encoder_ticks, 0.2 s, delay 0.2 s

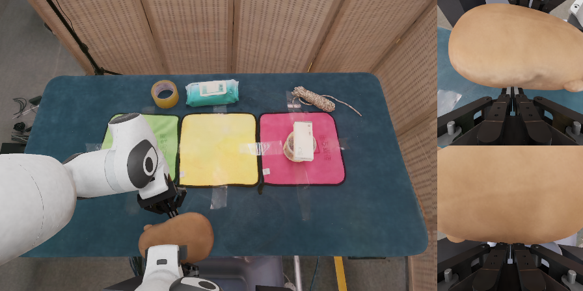R joints 8 -7 60 -165 -17 165 32, 156 85 80, 20 0 -98, 13 -99 3, 1. L joints -5 6 -6 -148 -24 122 116, 293 120 87, -52 -25 -82, -43 90 0, 1. Camera 221 -30 829, 37 4 -93, 7 -100 -1
2143,1966,2733,176,1857,3920,2412,1,1987,2111,1979,366,1780,3435,3370,1

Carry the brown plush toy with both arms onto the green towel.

2385,1829,2537,165,2023,3836,2280,0,1985,2024,1977,317,1770,3389,3357,0
